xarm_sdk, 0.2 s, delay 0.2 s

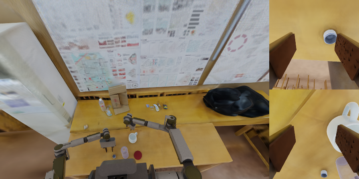R 530 -34 168, 5 5 -100, -69 -72 -8, 56. L 330 185 90, -31 1 -95, 4 -100 -2, 54. Camera -53 -69 1404, 69 -4 -72, -7 -100 -1
right.set_servo_cartesian([529.9, -34.5, 168.2, -175.6, -0.1, -44.0])
right.set_gripper_position(571)
left.set_servo_cartesian([330.2, 184.7, 90.2, -178.8, 18.2, 2.5])
left.set_gripper_position(550)

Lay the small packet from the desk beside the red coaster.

right.set_servo_cartesian([529.8, -34.4, 168.3, -175.6, -0.1, -44.0])
right.set_gripper_position(575)
left.set_servo_cartesian([408.4, 268.9, 100.2, -177.2, 4.1, 8.2])
left.set_gripper_position(597)
